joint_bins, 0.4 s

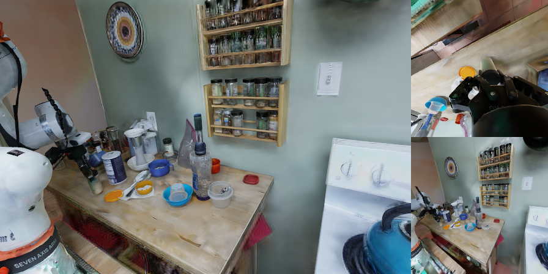R joints 18 -10 27 -162 -17 156 85, 292 253 84, 19 -9 -98, 42 91 0, 49. Camera -70 -618 519, 77 54 -35, 54 -83 -9

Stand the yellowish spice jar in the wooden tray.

149 112 119 159 149 87 84 25
